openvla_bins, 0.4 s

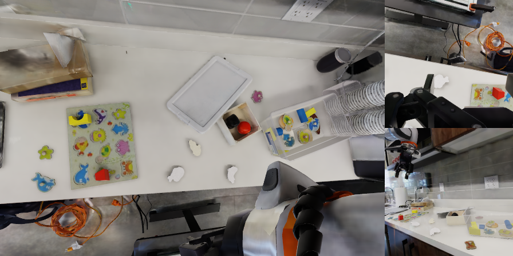R 37 197 328, -31 43 85, -90 17 -41, 88. Camera 700, 17 -16 -97

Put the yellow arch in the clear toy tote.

59 88 163 136 128 129 255
